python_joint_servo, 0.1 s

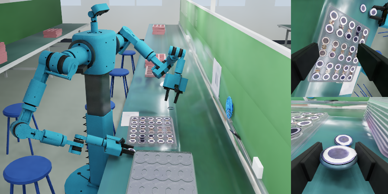R joints 81 -57 41 92 -93 -20 -62, 353 -288 31, 83 43 -34, 46 -89 0, 48. L joints -142 -97 144 -82 -58 99 -19, 484 41 232, -14 -38 -92, -75 -57 35, 59. Camera 938 -1680 900, -32 88 -34, 94 34 0
right.servo_j([1.418, -0.989, 0.716, 1.614, -1.631, -0.357, -1.086])
right.gripper.move(0.048)
left.servo_j([-2.478, -1.691, 2.505, -1.439, -1.012, 1.724, -0.333])
left.gripper.move(0.059)

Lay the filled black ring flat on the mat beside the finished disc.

right.servo_j([1.421, -0.989, 0.713, 1.605, -1.651, -0.360, -1.059])
right.gripper.move(0.044)
left.servo_j([-2.475, -1.694, 2.509, -1.437, -1.011, 1.724, -0.333])
left.gripper.move(0.058)
